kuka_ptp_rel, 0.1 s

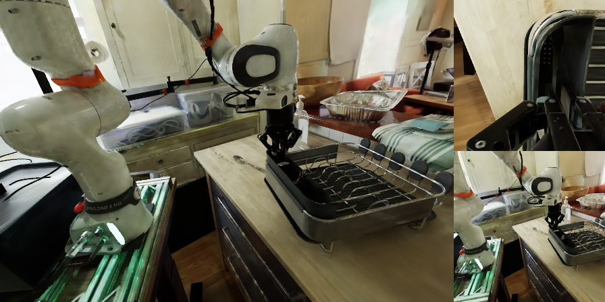R joints -21 2 28 -141 -4 143 96, 477 60 158, 0 -1 -100, 100 8 0, 14. Camera 288 -452 452, 5 90 -43, 99 -11 -11

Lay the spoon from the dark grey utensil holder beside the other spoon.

PTP_REL {A1 -0.01, A2 0.41, A3 -0.03, A4 -0.12, A5 -0.38, A6 0.47, A7 0.28}
